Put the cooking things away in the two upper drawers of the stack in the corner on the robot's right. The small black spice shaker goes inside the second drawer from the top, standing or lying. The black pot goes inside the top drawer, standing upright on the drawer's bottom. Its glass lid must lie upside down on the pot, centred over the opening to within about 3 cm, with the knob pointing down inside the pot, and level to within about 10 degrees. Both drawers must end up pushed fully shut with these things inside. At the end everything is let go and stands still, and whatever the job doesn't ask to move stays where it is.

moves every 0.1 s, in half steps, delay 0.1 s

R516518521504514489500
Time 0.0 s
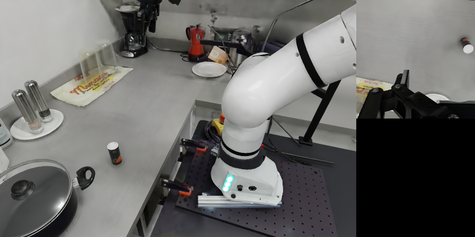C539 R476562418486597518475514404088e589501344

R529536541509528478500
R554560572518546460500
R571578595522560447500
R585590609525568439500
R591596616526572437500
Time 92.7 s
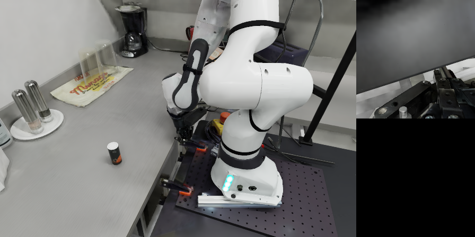C539 R513689425524593472441491420000e541523429

R503496499
R503496499
R503496499
R503496499
R503496499
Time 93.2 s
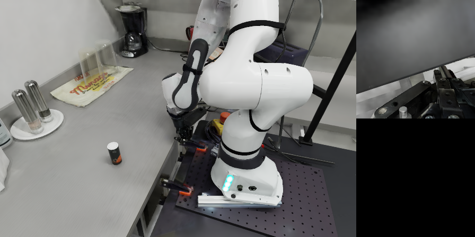C539 R513689425524593472440491420000e541523429

R503496499
R505496510
R509496521504498501500
R512498530504496501500
R512498535506494502500
R512498537506494502500
R513498544506494500500
R515498551506494500500
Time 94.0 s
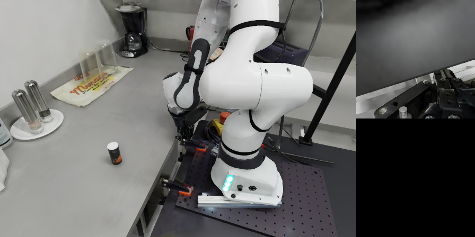C539 R514689427524593474442493419000e541522428

R515498555508492501500
R518498560509492499500
R519498563511492500500
R519498567511492498500
R522496571513494499500
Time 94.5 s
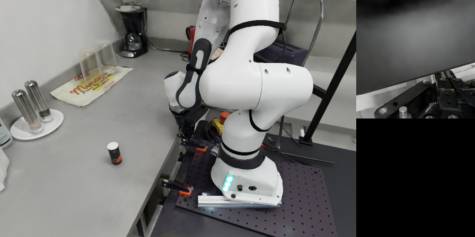C539 R515689432525594478444495417000e541522428

R525496576514496497500
R526496578517498496500
R531496582518502492500
R536494586521506491500
R543494589521510489500
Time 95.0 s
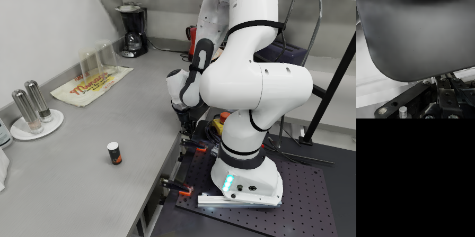C539 R519690441526595485445502417000e541522428

R549494591523514490500
R555494596526520488500
R561494598528526487500
R564494601531532486500
R565494604534538485500
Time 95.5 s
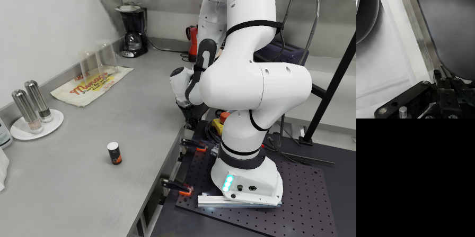C539 R526690454530595495436516425000e539522428

R565496604536542484500
R563498605537544482500
R561504604539546483500
R561510604541548483500
R562518603543548482500
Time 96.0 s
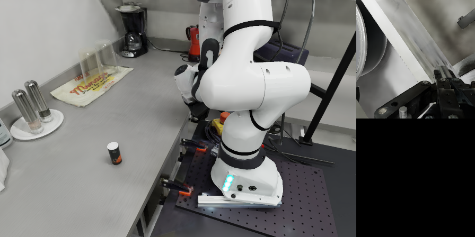C539 R535688468537593506420535451000e536523428

R563526603545546483500
R567534600546544481500
R570540597546540479500
R574546592546536479500
R575550590548534480500
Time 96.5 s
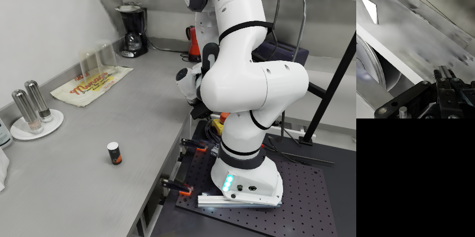C539 R545691482547586518414549487000e531529431

R573552583548528482500
R570552576545524483500
R564548567542518484500
R558546561540514485500
R548540553535510488500
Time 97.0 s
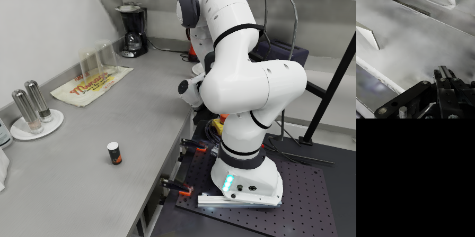C539 R556697493558576531418555517000e526540435

R542534546530508490500
R536528541524506492500
R533524536523504491500
R528520534518502492500
R525518531515502493500
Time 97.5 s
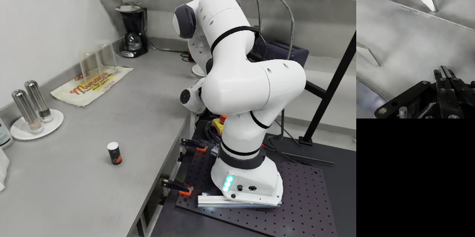C539 R562701497561569539421553530000e523547437

R520514527511500493500
R517512523507500494500
R514510520505498493500
R513508518505498493500
R513508518505498493500
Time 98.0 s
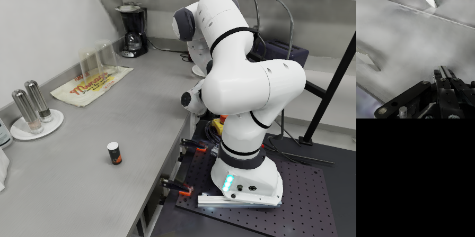C539 R563702498562567542421552533000e523550437

R513508516505498493500
R511508515502500494500
R508506512
R505504508
R504502506
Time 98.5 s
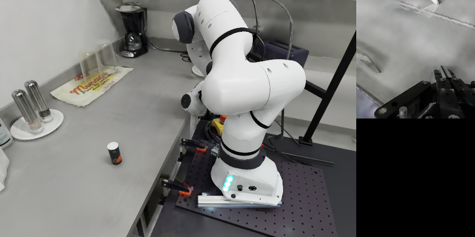C539 R564703500563564543422554533000e523552437

R502498507
R502498507
R502496507
R502496507
R502496507
R502496507
R502496507
R502496507
R502496507
R492518493492492510500
R483540478482484519500
R479554466475480527514
R479562454471480532500
